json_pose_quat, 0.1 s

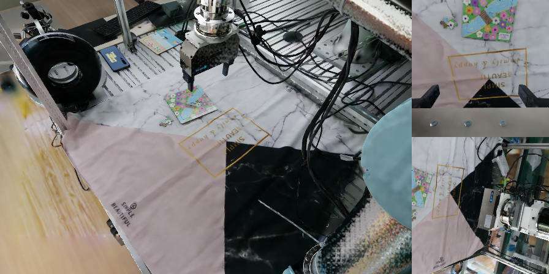R 550 10 218, 0 3 -100, -7 -100 -3, 111. Camera 128 376 696, 46 -39 -80, -63 -78 3
{"arm": {"position": [0.550, 0.010, 0.218], "rotation": [0.015, -0.999, 0.034, 0.001], "gripper": 0.111}}

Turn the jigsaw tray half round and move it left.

{"arm": {"position": [0.565, 0.004, 0.193], "rotation": [0.015, -0.990, 0.143, -0.001]}}
